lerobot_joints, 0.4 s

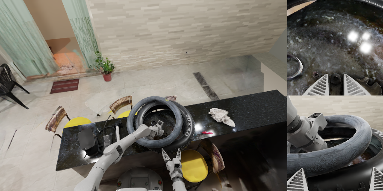R joints -143 5 9 -166 5 -23 7, 359 -264 156, 94 -1 -35, -1 -100 0, 119. L joints 14 -5 65 -64 -81 53 43, 603 -225 20, 48 -32 -81, -56 -83 0, 24. Camera -57 -53 1269, 67 -1 -75, -2 -100 -1
{"right_j1.pos": -143.0, "right_j2.pos": 5.2, "right_j3.pos": 9.0, "right_j4.pos": -165.6, "right_j5.pos": 5.1, "right_j6.pos": -23.5, "right_j7.pos": 6.6, "right_grip.pos": 99, "left_j1.pos": 14.0, "left_j2.pos": -5.1, "left_j3.pos": 64.7, "left_j4.pos": -63.8, "left_j5.pos": -81.3, "left_j6.pos": 53.1, "left_j7.pos": 43.2, "left_grip.pos": 20}

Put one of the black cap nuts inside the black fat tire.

{"right_j1.pos": -143.0, "right_j2.pos": 5.2, "right_j3.pos": 9.0, "right_j4.pos": -165.6, "right_j5.pos": 5.1, "right_j6.pos": -23.5, "right_j7.pos": 6.6, "right_grip.pos": 99, "left_j1.pos": 15.2, "left_j2.pos": -2.6, "left_j3.pos": 59.6, "left_j4.pos": -73.0, "left_j5.pos": -87.8, "left_j6.pos": 58.7, "left_j7.pos": 53.8, "left_grip.pos": 21}
